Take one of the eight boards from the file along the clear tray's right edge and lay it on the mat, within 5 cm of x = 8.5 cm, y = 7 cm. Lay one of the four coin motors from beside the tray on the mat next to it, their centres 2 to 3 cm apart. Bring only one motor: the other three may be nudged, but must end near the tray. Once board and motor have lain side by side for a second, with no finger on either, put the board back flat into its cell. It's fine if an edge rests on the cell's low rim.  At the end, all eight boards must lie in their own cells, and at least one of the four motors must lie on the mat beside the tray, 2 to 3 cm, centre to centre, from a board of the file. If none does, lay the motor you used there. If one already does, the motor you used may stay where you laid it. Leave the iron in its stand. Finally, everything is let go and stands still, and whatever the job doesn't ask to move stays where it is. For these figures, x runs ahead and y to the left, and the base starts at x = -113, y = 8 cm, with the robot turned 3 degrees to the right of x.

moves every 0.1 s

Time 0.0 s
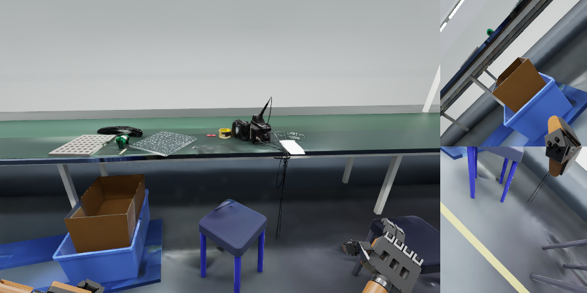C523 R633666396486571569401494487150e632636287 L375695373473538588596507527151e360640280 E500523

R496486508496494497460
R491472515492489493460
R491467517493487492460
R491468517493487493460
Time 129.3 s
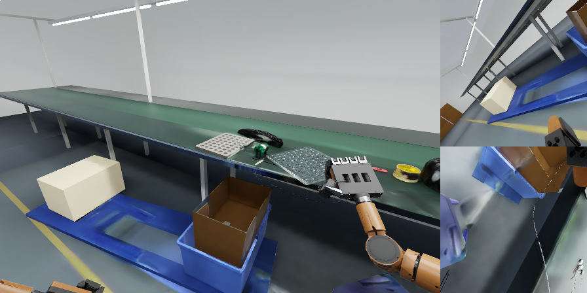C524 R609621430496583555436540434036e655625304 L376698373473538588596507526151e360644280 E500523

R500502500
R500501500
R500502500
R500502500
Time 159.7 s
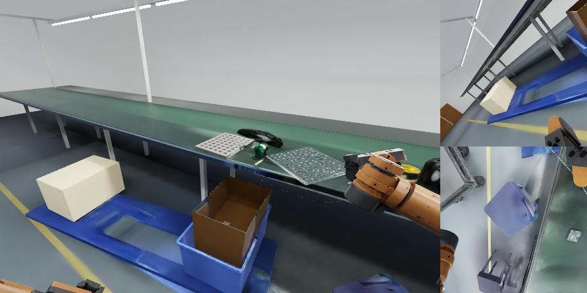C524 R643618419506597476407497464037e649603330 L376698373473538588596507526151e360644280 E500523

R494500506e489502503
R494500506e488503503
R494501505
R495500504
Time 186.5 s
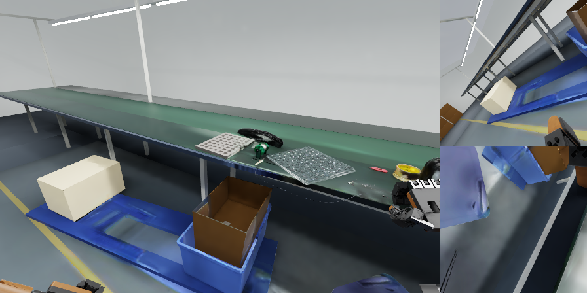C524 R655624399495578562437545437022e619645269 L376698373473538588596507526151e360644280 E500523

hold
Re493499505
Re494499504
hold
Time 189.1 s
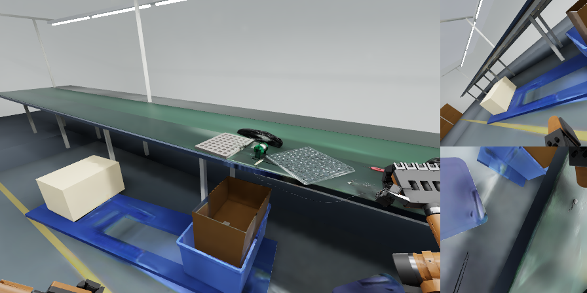C524 R651616411501584554427537442022e609642282 L376698373473538588596507526151e360644280 E500523

R491498510497503501500
R491498510498503500500e483493513
R490498511498503501500e488503515
R492499510497504501500
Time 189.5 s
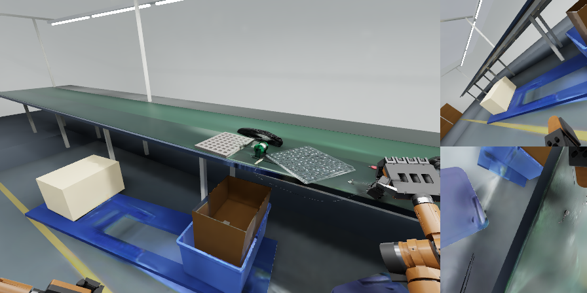C524 R647615416502587550424533445022e604640287 L376696373473538588596507526151e360644280 E500523

R491500510498503500500 L500503501
R490499510498503500500 L500499500
R490500510498504500500 L500497500
R489501510499503500500
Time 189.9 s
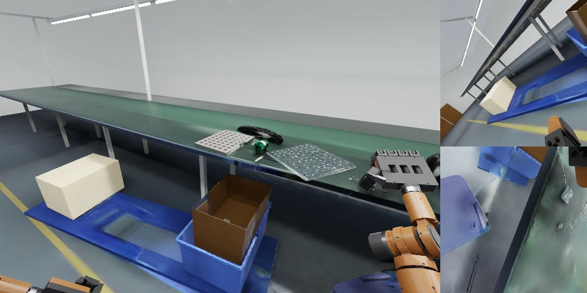C523 R644607422503589546421531446022e603634293 L377690374473538588596507526151e361640280 E500523

R490499510498503500500 L500497499
R492501509498503500500 L500497499
R491500509499502500500 L500497500
R491501509498503500500e506500506
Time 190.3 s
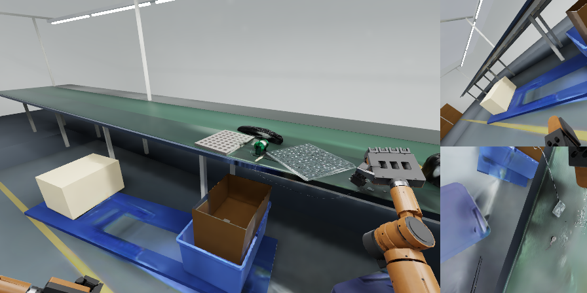C523 R640607426505590543419529449022e602632296 L377689374473538588596507526151e361640280 E500523

R490501509497503500500e509500507
R488500509497502500500
R488499509498502501500
R488500510498503501500e507498509
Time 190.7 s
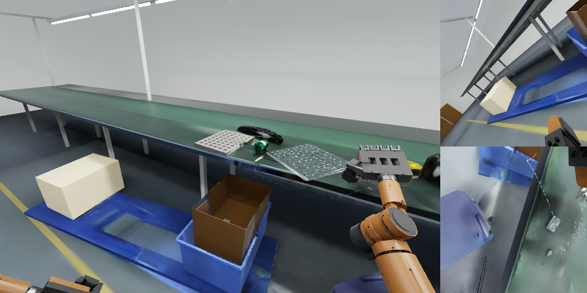C523 R635607429506592539416526452022e603631300 L377689374473538588596507526151e361640280 E500523

R493500506e515502506
R494500506499501499500
R491501508498502500500
R488500509498502500500
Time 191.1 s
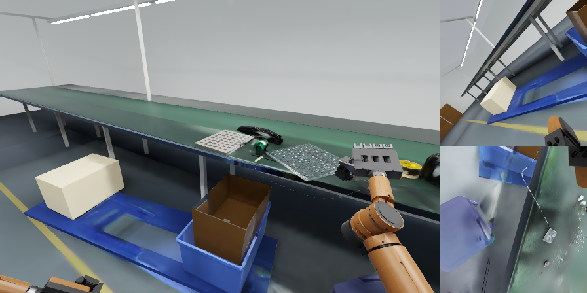C523 R632607432507593536415525453022e605630303 L377689374473538588596507526151e361640280 E500523

R488500509498503501500e509496512
R489501509498503501500e513496513
R489500509498502499500
R489500509498502500500
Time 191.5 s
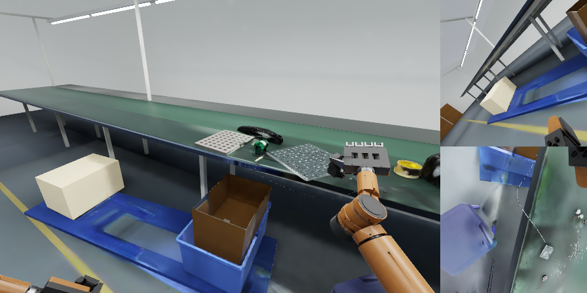C523 R627608436508594533413522456022e607627309 L377689374473538588596507526151e361640280 E500523

R488500509498503501500
R489501508497503501500e505491516
R488501509497503501500e509490517
R489499509498503500500
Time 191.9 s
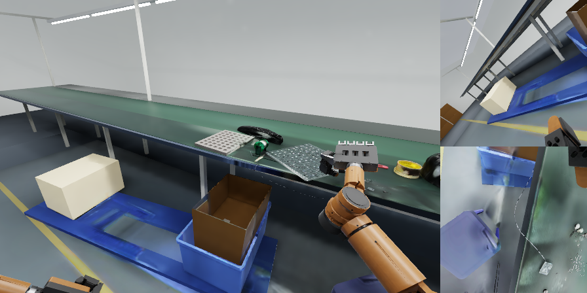C523 R623608439508596528410519460022e607623315 L377689374473538588596507526151e361640280 E500523

R493499506
R493500505498502500500
R491501506497503500500e503489514
R490500507498503501500e505489514
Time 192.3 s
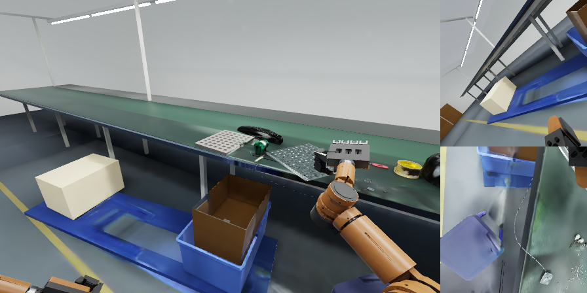C523 R619609442508597524409517463022e606619319 L377689374473538588596507526151e361640280 E500523

R493499506498502500500
R493500505498502500500
R494501505
R495500504500501500500e505494508
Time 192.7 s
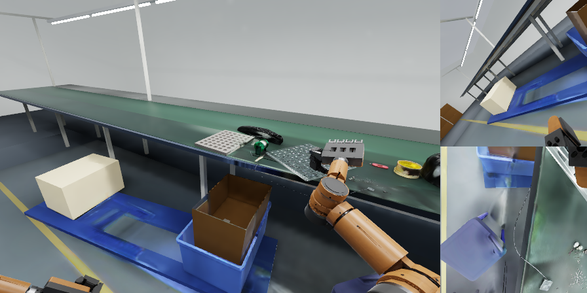C523 R617609444509597522408516465022e605615323 L377689374473538588596507526151e361640280 E500523

R496500503499501500500e506493508
R496499503499501500500
R496500503
R495501503499501500500
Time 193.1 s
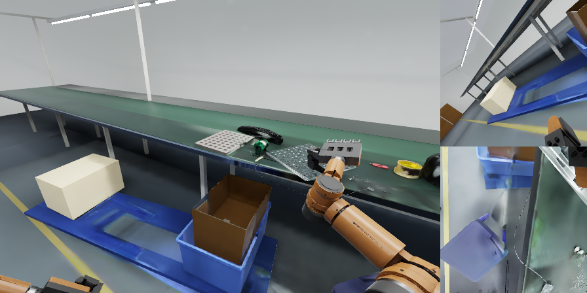C523 R615610445509598520407516467022e606612325 L377689374473538588596507526151e361640280 E500523

R496501503
R496500503e505493507
R497500503500501501500e506493507
R498499503
